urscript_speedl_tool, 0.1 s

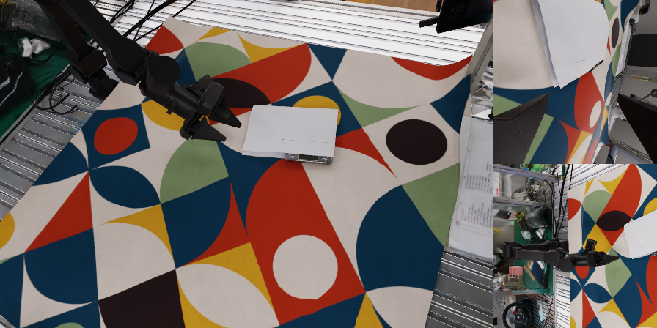R -154 610 475, 74 61 -30, 56 -79 -24, 86. Camera 689, -15 84 53, 98 18 0

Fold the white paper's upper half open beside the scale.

speedl(in_tool([0.008, -0.006, 0.087, 0.02, 0.03, -0.01]), a=5)
rq_move(0)
